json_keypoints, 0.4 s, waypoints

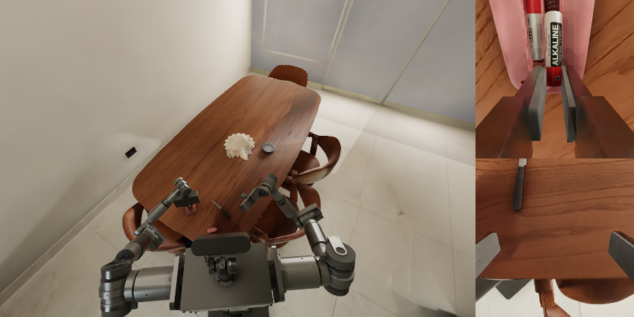R 430 -97 179, 26 29 -92, 74 -67 0, 79. L 486 270 50, -6 -1 -100, 17 -99 0, 9. Camera -106 -49 1295, 62 -2 -78, -6 -100 -3
{"right": {"points": [399.3, -131.9, 289.8, 393.5, -64.0, 179.3, 467.1, -130.4, 179.2]}, "left": {"points": [493.0, 271.0, 169.5, 488.0, 255.9, 49.7, 483.2, 284.8, 49.8]}}

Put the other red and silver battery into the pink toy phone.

{"right": {"points": [397.1, -129.6, 287.8, 390.5, -61.8, 177.1, 465.5, -128.0, 177.3]}, "left": {"points": [491.8, 271.7, 162.5, 486.9, 258.7, 42.8, 483.0, 281.8, 42.7]}}
